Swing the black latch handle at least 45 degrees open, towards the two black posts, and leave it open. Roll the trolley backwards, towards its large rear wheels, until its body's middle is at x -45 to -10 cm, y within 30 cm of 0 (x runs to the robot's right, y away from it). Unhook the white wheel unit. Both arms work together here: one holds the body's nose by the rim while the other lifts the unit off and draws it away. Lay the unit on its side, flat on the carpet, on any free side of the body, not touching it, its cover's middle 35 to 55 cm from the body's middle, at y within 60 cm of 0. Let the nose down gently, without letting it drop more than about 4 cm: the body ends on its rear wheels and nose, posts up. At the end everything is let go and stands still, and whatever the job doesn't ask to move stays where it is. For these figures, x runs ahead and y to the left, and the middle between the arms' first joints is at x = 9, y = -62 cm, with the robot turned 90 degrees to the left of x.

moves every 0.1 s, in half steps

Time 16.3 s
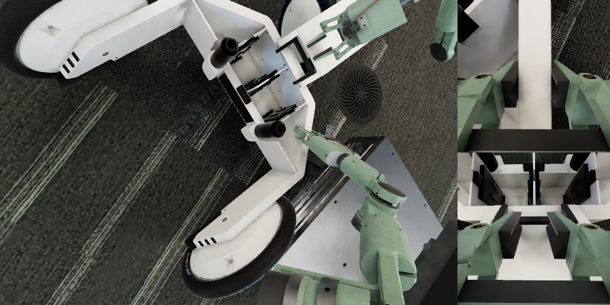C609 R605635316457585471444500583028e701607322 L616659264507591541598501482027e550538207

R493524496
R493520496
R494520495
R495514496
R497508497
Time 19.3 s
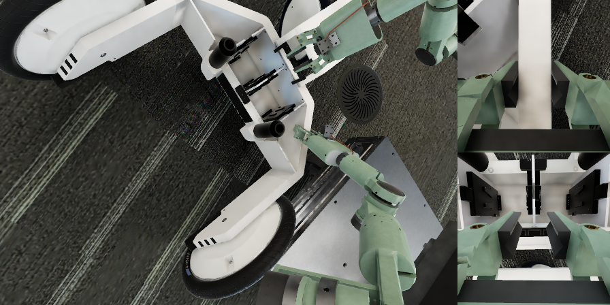C609 R592637308475595484444499583029e676601314 L615659264507591541599501483027e550538207

R498506496504500495500
R500506497502500494500
R500506497
R500506497502500494500
R501506498502500494500e483502483
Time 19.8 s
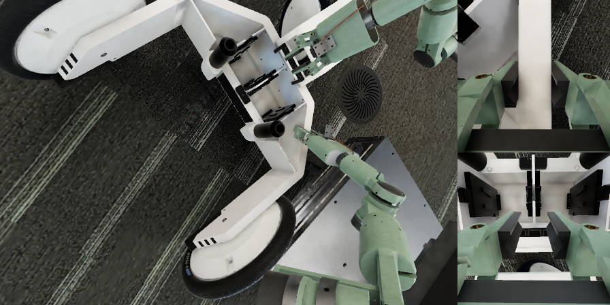C609 R591638307478597486444499583029e673600312 L615659264507591541598501483027e550538207

R500506500504498495500e485506481
R500508497
R500508497502500494500
R503506500
R502504501
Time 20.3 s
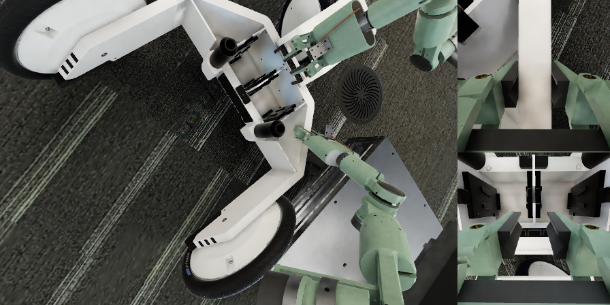C609 R590639306481597487443500582029e670600309 L615659264507591541598501482027e550538207

R503504503
R504504501
R500500500
hold
R503500500
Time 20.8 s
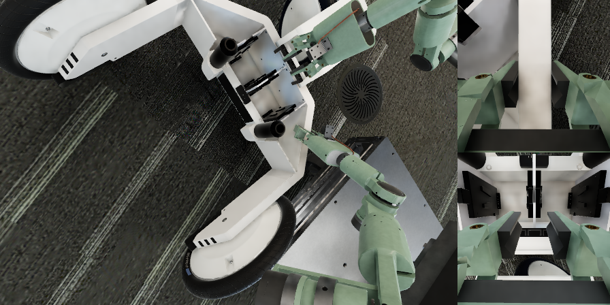C609 R590639306482598488443500582029e669599309 L615659264507591541598501482027e550539207

R503498500
hold
hold
hold
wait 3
R503488500502500501500
